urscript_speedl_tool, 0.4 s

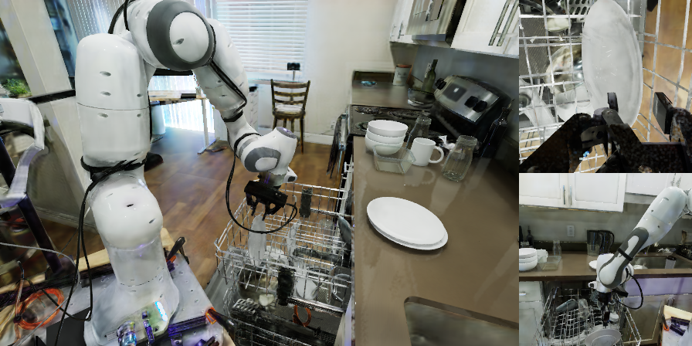R 7 589 749, -23 97 7, -93 -24 29, 36. Camera 484, 1 48 88, 100 -2 0

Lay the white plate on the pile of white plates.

speedl(in_tool([0.001, 0.005, 0.048, 0.03, 0.01, 0.00]), a=5)
rq_move(145)
